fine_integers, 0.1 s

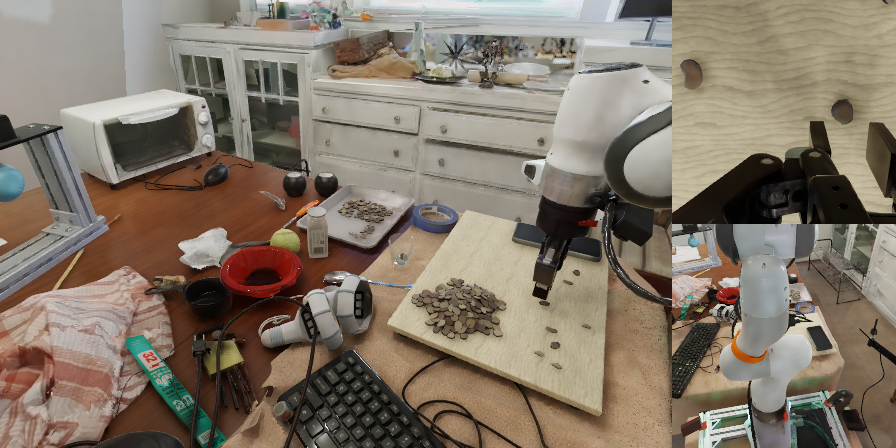R 360 -84 73, -3 0 -100, 10 99 0, 27. Camera 382 535 501, 46 -73 -51, -85 -53 0
36024,-8447,7314,-1561,-31118,-6,2710

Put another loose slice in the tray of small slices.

35244,-8200,6144,-1449,-31369,48,2701
